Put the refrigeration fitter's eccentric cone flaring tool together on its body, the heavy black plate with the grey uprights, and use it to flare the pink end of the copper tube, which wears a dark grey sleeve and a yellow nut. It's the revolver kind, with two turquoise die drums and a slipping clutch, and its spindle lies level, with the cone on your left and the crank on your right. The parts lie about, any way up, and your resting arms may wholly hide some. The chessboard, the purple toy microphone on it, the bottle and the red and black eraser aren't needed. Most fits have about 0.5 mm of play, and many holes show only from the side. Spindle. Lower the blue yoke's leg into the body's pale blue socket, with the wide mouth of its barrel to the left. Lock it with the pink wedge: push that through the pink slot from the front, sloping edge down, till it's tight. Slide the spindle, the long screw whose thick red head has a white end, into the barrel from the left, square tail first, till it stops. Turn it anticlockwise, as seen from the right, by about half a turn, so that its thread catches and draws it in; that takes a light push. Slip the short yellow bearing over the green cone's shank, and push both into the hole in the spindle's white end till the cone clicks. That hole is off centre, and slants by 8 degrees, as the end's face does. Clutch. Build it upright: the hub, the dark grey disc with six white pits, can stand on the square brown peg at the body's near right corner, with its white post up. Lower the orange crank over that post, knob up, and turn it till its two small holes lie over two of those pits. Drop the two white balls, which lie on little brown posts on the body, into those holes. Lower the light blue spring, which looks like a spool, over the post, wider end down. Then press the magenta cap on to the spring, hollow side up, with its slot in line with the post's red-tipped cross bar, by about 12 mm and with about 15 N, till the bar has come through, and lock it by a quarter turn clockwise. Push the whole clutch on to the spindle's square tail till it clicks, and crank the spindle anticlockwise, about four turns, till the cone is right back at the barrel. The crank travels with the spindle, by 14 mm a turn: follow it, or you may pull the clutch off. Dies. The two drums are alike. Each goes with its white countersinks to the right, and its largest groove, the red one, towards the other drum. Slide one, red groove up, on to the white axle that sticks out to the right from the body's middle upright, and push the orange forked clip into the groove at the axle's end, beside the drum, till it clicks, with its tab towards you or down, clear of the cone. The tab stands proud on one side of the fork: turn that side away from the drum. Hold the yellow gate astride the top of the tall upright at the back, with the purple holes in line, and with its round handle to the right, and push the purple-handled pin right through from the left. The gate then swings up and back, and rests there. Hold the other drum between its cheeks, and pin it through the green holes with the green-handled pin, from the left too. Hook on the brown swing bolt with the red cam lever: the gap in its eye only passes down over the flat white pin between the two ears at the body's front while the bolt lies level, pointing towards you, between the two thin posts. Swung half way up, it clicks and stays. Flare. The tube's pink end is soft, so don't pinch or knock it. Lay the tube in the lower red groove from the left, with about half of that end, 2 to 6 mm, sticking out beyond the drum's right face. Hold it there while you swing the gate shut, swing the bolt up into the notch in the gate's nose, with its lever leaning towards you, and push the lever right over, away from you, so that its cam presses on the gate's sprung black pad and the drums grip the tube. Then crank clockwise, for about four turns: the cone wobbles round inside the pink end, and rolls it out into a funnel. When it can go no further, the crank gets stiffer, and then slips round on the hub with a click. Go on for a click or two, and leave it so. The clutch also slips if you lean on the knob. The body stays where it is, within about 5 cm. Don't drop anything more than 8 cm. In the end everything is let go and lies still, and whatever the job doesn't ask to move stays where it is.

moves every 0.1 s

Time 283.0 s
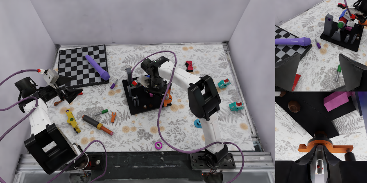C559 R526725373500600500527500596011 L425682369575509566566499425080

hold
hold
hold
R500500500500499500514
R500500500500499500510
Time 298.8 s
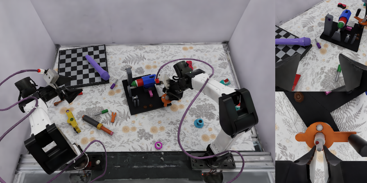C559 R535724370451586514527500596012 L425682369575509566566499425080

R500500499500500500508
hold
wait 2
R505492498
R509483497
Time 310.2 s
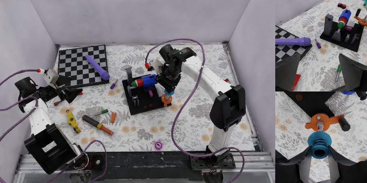C559 R531702372477596513548500588030 L425682369575509566566499425080

R496529504500504499490
R498527502
R498522501
R497514502
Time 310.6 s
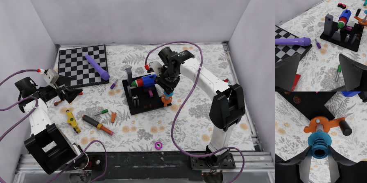C559 R531706372477597513550500587030 L425682369575509566566499425080

R498512501
R499512500
R499512499
R500511499
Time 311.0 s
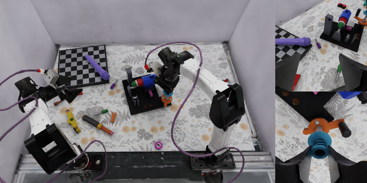C559 R531708372478596514550499586030 L425682369575509566566499425080

R499508499
R500504499
hold
hold
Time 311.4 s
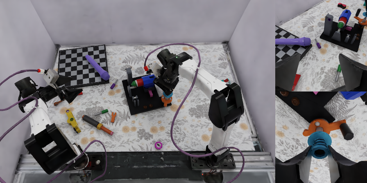C559 R531710372478597513551499586030 L425682369575509566566499425080

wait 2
R500500499
R500502499
R500503499
R500503500
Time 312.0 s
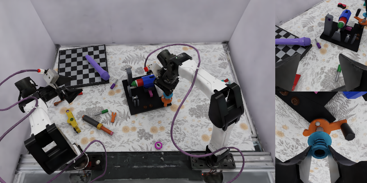C559 R531711372479597513551500586030 L425682369575509566566499425080

R499504501
R499505501
R499510501
R499513501
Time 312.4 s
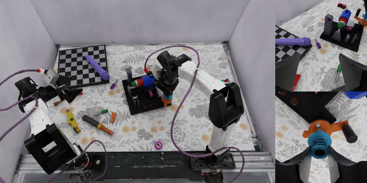C559 R531713372479597513551500586030 L425682369575509566566499425080

R498510502
R498509503
R498508503
R499510502
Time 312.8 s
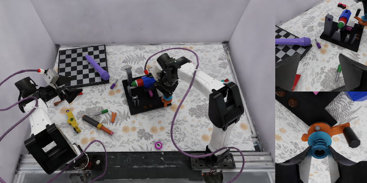C559 R531716372479597513551499586030 L425682369575509566566499425080

R499508502
R499508501
R499509501
R499511501
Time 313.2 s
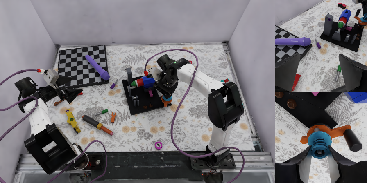C559 R531718372478597514551499586030 L425682369575509566566499425080

R499510501
R499508501
R499505501
R499503501
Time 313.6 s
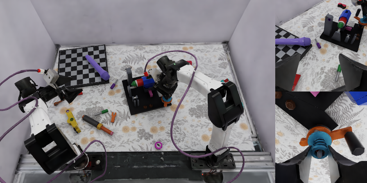C559 R531720372478597514551499586030 L425682369575509566566499425080

R499502500
R500502500
R500502500
hold
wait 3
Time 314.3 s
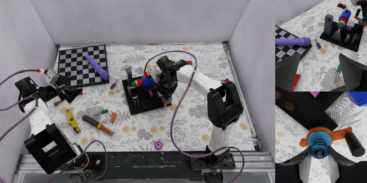C559 R531720372478597513551499586030 L425682369575509566566499425080

R500500500501499500522
R500500500501499500522
R500500500501499500519
hold
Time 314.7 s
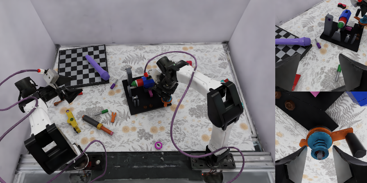C559 R531721372479597513551499586050 L425682369575509566566499425080

R500498501
R500498501
R500498500
R503488499500500500500
R506477498499501500500
R508466496
R510454496
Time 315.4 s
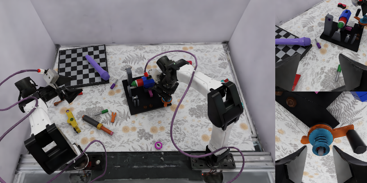C559 R531719371480597512551500586050 L425682369575509566566499425080

R507460498
R506469497
R506479498
R505485499
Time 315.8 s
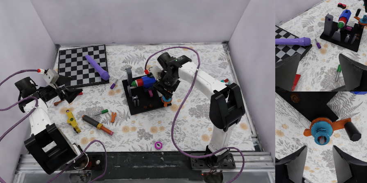C559 R532713370480597511551500586050 L425682369575509566566499425080

R504486501
R503486503502500502500
R502489503503500502500
R500493502
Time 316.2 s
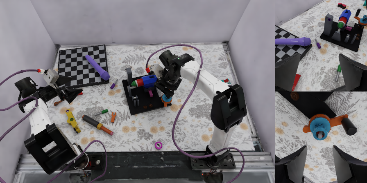C559 R533710370479597513551499586050 L425682369575509566566499425080

R499498500
R498502500
R499503500
R498503500
R498503500
R499503500
R499503500
R499503500
R499503500
R499503500
R506499500502501504500 L503501499500502501500
